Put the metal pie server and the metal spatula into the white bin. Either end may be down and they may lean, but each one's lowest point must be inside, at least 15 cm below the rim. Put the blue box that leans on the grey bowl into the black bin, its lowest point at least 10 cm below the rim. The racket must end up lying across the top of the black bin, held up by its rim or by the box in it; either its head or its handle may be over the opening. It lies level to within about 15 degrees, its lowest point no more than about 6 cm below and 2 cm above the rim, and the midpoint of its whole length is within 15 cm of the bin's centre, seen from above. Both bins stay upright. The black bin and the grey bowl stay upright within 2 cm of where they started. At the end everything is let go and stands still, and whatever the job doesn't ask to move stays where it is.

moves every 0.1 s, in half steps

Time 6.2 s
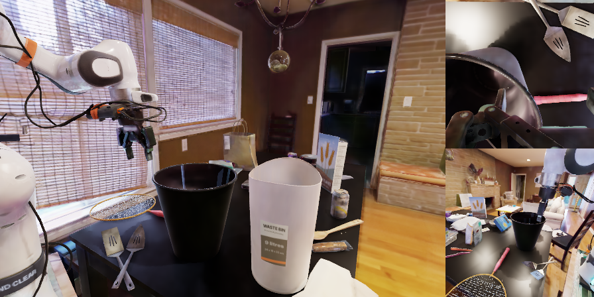C512 R435553425511599502415509552089e362466325

R498506502502510500484
R496514503504522497484
R493528507508542497488
R490540512511558492500
R490552514513572490500
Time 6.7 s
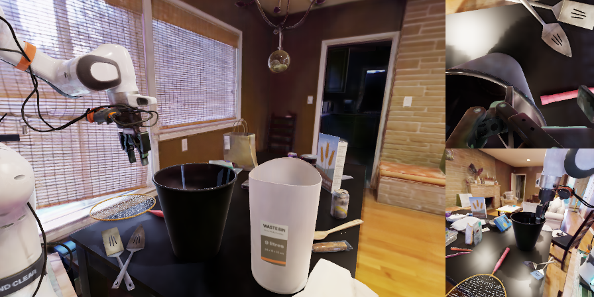C512 R433556426512599502426508567073e361466326

R492558513512580488500
R494562513512584486500
R494564515512586486500
R496566515512588484500
R496568517512588484500
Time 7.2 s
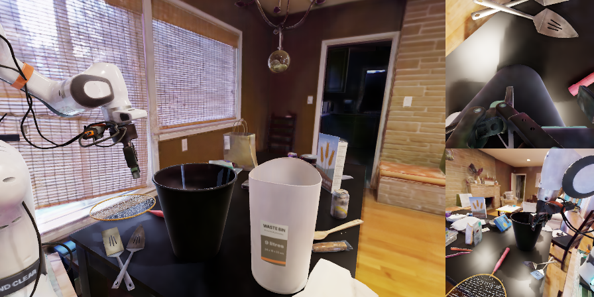C512 R431567429521598498470508595073e355466334

R496570517510586482500
R495572519508586485500
R495574521506586485500
R493576523506586485500
R492576527504586485500
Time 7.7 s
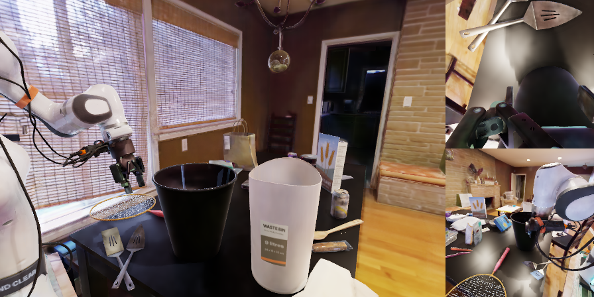C512 R429579430528595489518506598073e351466346

R491576532502584488500
R489576536500584488500
R491576538501584490500
R491576536499584490500
R491574534495584491500
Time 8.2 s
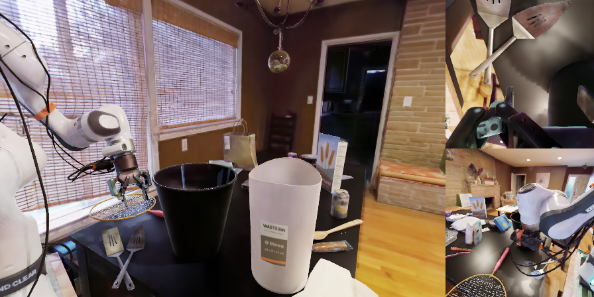C512 R427594433528592472569501572073e357464369

R487570532493586493500
R484566531491586495500
R486556530491582497500
R488548526490576498500
R489540522489566496500
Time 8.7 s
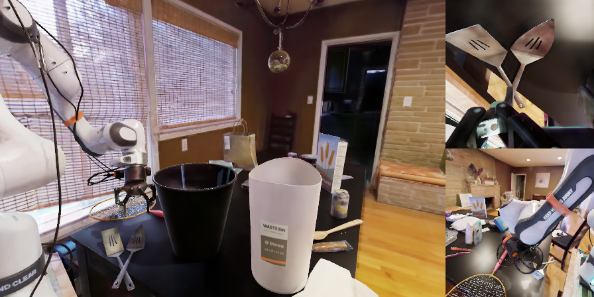C512 R425606436514590458594502534073e367466388

R492536515487556494500
R496530511487540494500
R497524509489530494500
R499516506491518495500
R499510506495512497500
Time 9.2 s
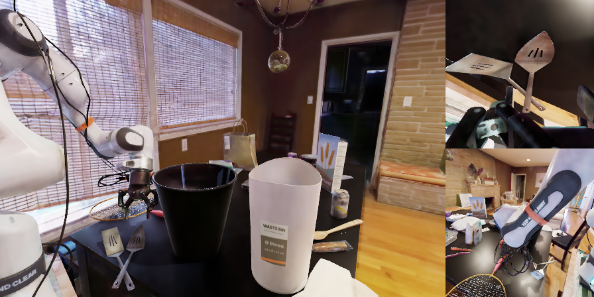C512 R424611438505587451600500510073e364474399

R497504507496508501500
R497502505498506500500
R497502505498506502500
R497502505498506502500
R497502505
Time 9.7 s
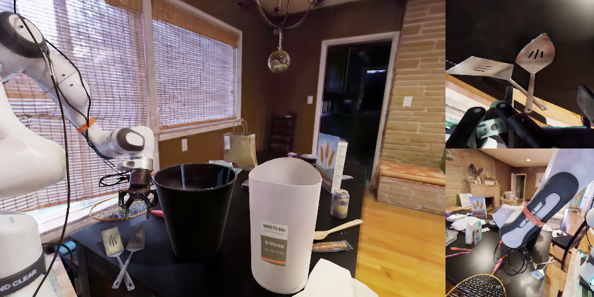C512 R424611438504587451600500508073e364475400

hold
hold
hold
hold
hold
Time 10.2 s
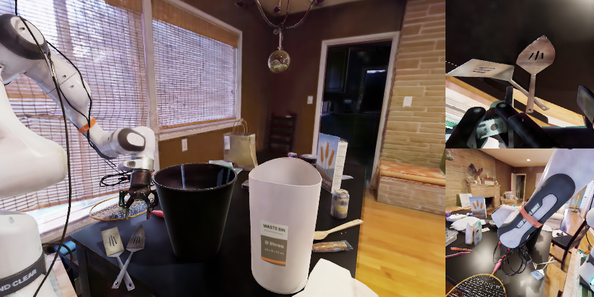C512 R424611438503587450600500507073e363476401

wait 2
R498518498
R498538498
R498554498
R506564499
R512558502501494496500
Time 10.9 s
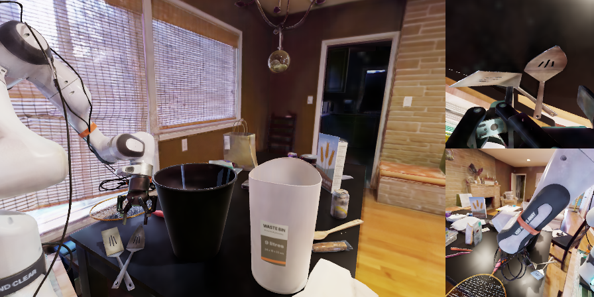C512 R421617437501586449600501504073e363479405

R515550506504492497500
R515542508504492497500
R516538510506492499500
R516536510506492499500
R516536510506492499500
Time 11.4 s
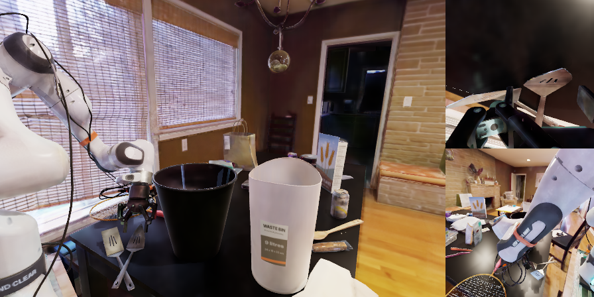C512 R422624437502586448600500504073e360484409

R513532508504492499500
R513530508504492499500
R514522510506494501500
R514516510506494501500
R514510510506494501500
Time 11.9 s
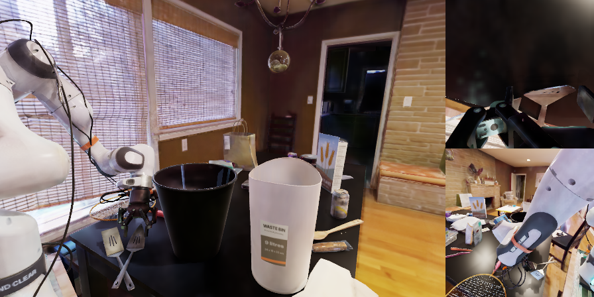C512 R422628437502585448600500504073e360487411

R514506510506492501500
R512506510506492501500
R511506508506492499500
R509506507504494499460
R506504501502496500460
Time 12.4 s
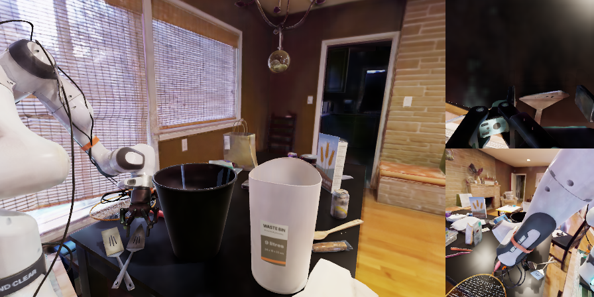C512 R423629438503586450600500507065e360487412

R502504498502498500460
R501502496502500500460
R499500496500500500460
R499500496500500500460
R499500496500500500460
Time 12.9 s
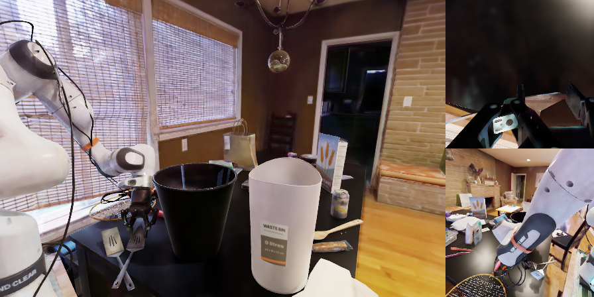C512 R423629439504587450600500508051e360487412

R499500496
R499500496
R499500496
R500484498
R498466502
R499434510
R497402521
R491360532499500504490
R484328541499500506490
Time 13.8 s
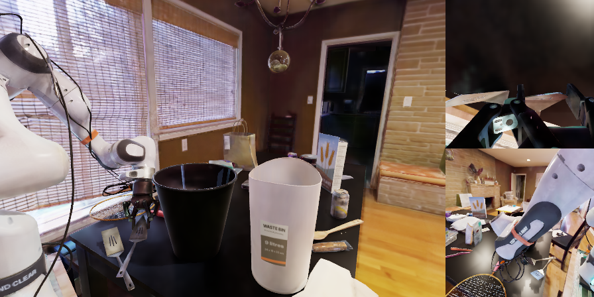C512 R425621441505587452600498508051e358485409

R485306549497500509490
R488296552497500507490
R493294550497498505490
R501296546496498503490
R510296537496494503490
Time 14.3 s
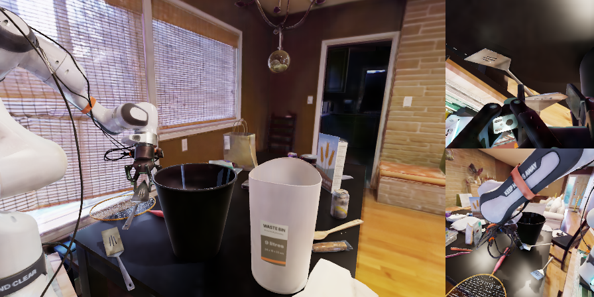C512 R425587454503589455599503513051e361473396

R517296530494492501490
R534300511494484501490
R550304497494478501490
R572324469494470501490
R587342449496466503490
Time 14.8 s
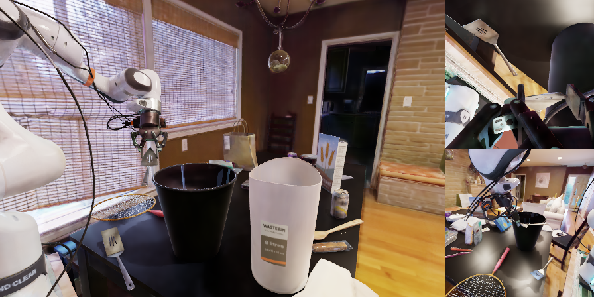C512 R433558458508590457597503524051e365468390

R604372426494462503490
R612396412494460503490
R621422405494460503490
R630442406496460503490
R639458413496460501490
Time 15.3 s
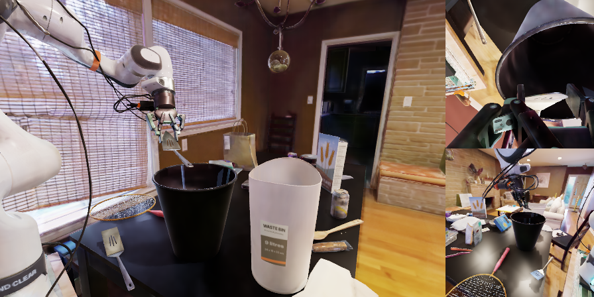C512 R457540444516591462586506551051e370462380

R645464418496460499490
R650468423496460499490
R653470427496462499490
R655472430496462501490
R658474432496462501490
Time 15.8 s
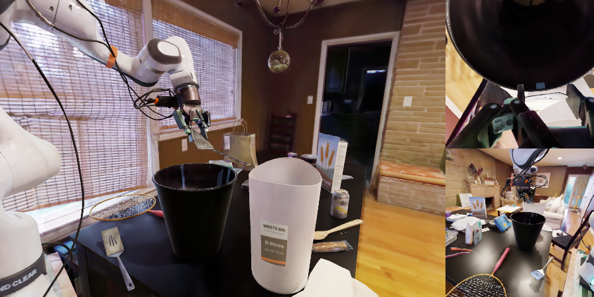C512 R484537432524592468570506571051e378459375

R652476437496466501490
R643476442496468501490
R622474453496472501490
R605472460496476499490
R580472470496484499490
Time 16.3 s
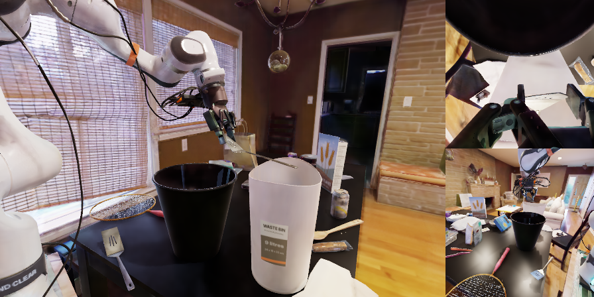C512 R506537424528593474554507584051e390457372

R561472475495488497490
R540472482495494495490
R528472484495498495490
R520472483493500493490
R517472481493502493490
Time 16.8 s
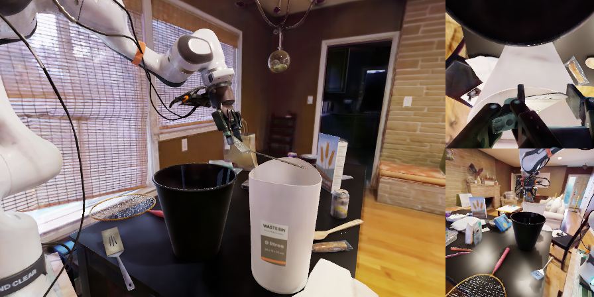C512 R511537423528593476550507586051e394457370

R515472482493502493490
R515472482493502493490
R512476484495504495490
R506482487495504497490
R499490490
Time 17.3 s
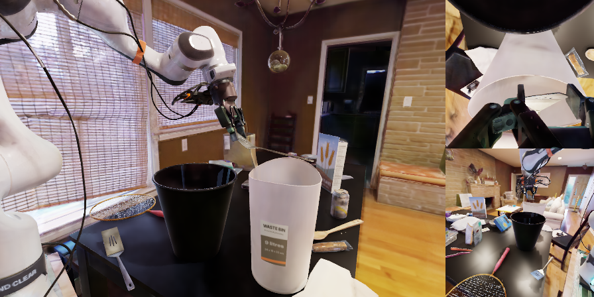C512 R514534422531592474549507587051e394457370

R493496493
R491500497
R494500499
R494500501
hold
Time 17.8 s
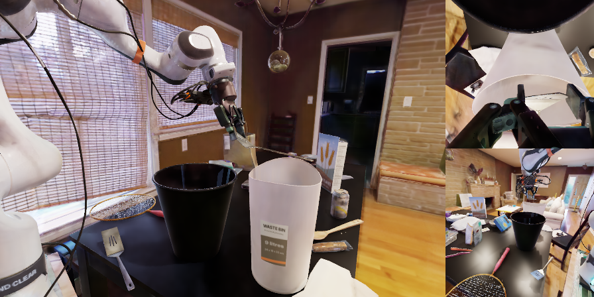C512 R513533421530591473551509586051e394457370

hold
hold
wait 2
R505498495505500509490
R511494492511500519490
R519492489521498533490
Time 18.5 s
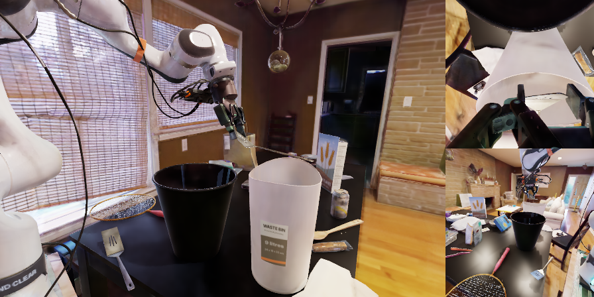C512 R513532419528592473552509585051e396457369

R527496492531496548490
R541508490539494561490
R551520488545494568490
R561540487547494570490
R567556486548494568490
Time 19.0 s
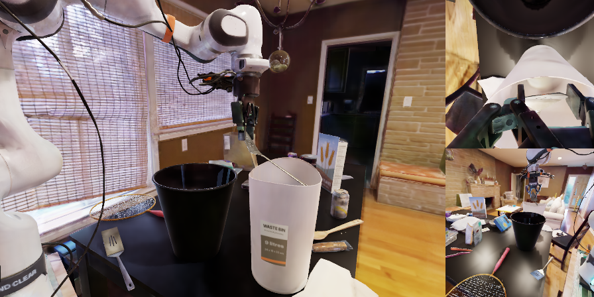C512 R518533412496599489550512586051e415461362

R569576488546496564490
R569586490545496560490
R564602493542496554490
R560612495540496549490
R549618501534496539490
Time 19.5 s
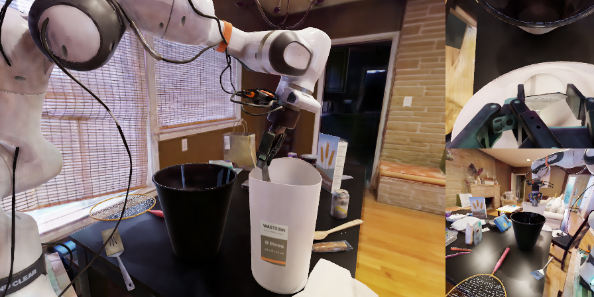C512 R529552404464593507546511588051e443476353

R539618506529498532490
R526604512524498523490
R518590513519498517490
R510574515516498510490
R508564515515498506490
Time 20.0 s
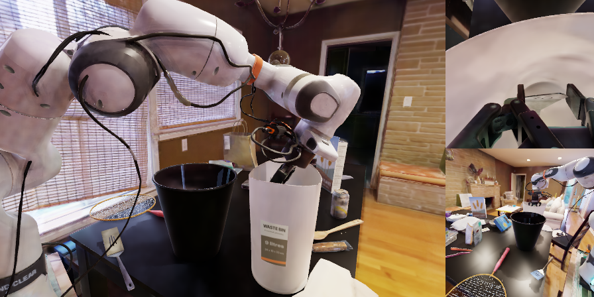C512 R532572402451586514545511589051e456489351

R508550515512498502490
R510540515512500500490
R510526515512500498490
R511516517512500498490
R511510517512500496490
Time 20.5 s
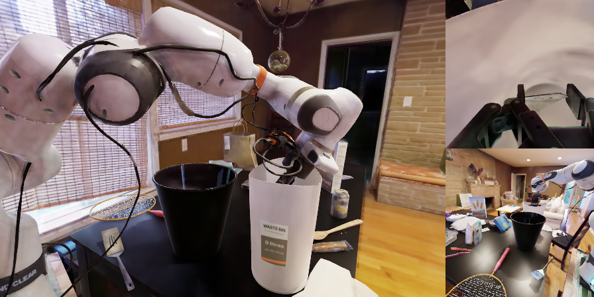C512 R532577402449585514544511589051e458492351

R511508517510500497490
R511508517510500497518
R511508517510500497518
R508508513510500499518
R503506508506500499511
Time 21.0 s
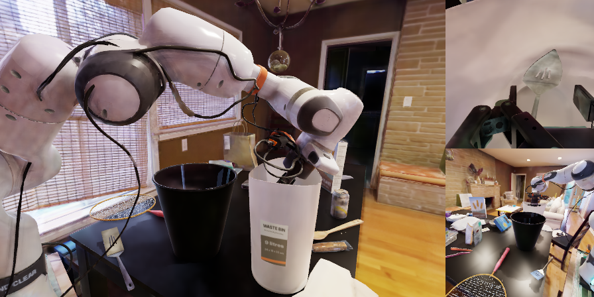C512 R533577404450585517544508590067e458492351

R501506504
R500504502
hold
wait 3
R504478497
R509456495
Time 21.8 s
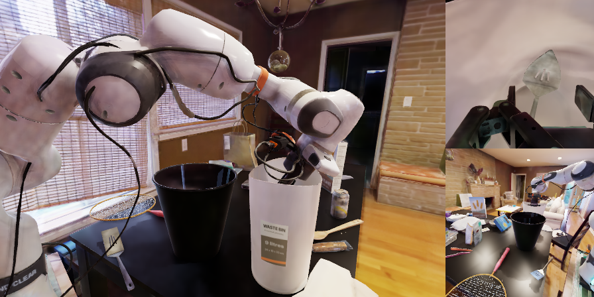C512 R534578404451585518544506590068e458492351

R513412492500502498500
R513376490498502498500
R487348494493504491500
R462336500488506486500
R423344510483510478500
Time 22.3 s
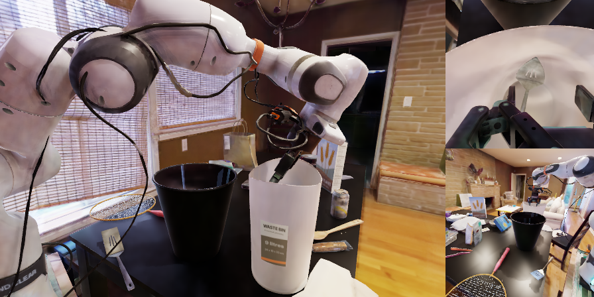C512 R536557406457588520546502589068e452486353

R387358513476512475500
R354390514474514472500
R336420510473516468500
R319456505471518468500
R310480498471518468500
